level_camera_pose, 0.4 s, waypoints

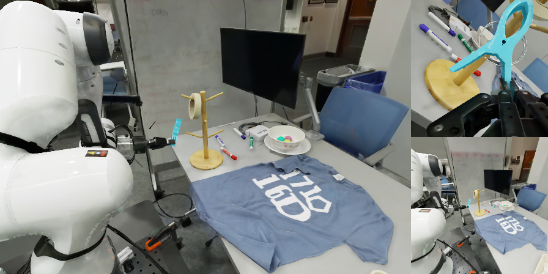R -171 485 808, 93 15 32, 34 -67 -66, 6. Camera 637, -3 50 87, 100 5 0
R457621452593515532534433434006

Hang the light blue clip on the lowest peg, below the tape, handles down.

R457626452592522532537430439000
